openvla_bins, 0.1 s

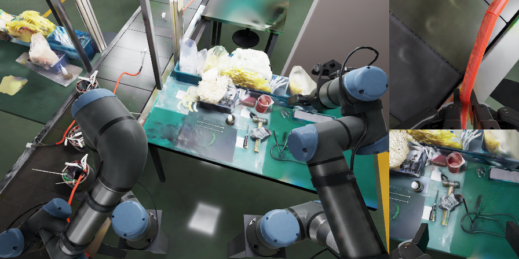R 381 -87 808, 2 4 100, 100 6 -2, 87. L -500 421 946, 7 31 95, 90 -42 7, 11. Camera 1069, 1 -53 -85

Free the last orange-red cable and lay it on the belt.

128 128 128 128 128 128 253 128 128 126 122 132 127 1
